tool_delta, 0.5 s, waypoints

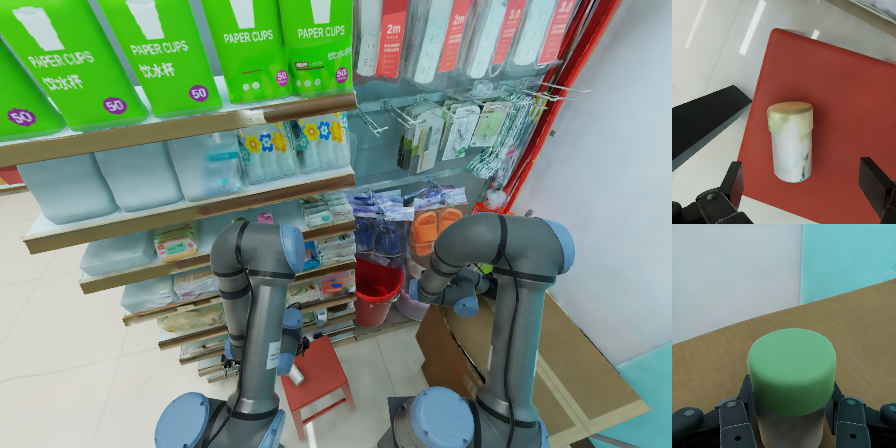R 674 968 497, 90 38 -22, -24 1 -97, 46. L -203 1175 355, -11 98 -15, 72 18 67, 80. Camera 1786, -2 72 69, 100 3 0

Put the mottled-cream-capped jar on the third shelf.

R500500500500500500460 L492500522501491497500
